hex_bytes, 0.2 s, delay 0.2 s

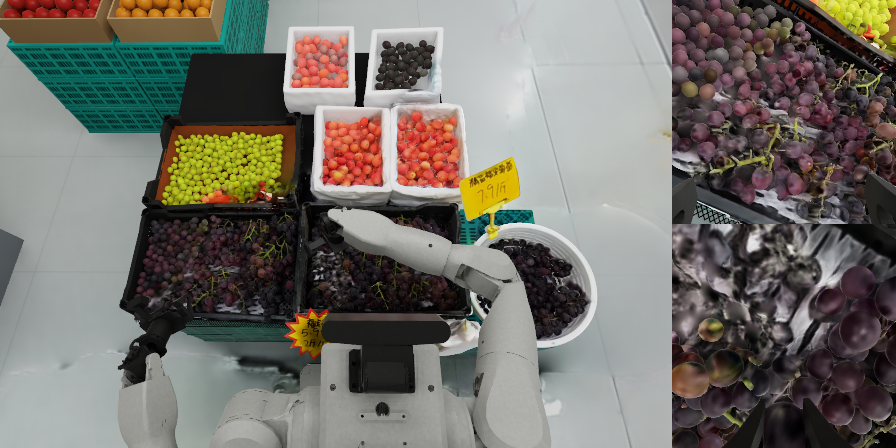R -17 1192 450, 3 100 1, -48 0 88, 19. L -471 1080 235, 0 60 80, 87 -40 29, 89. Camera 1325, -2 91 40, 100 2 0

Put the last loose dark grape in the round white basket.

63C6A87637FF7F575ECF1800800800800800800030
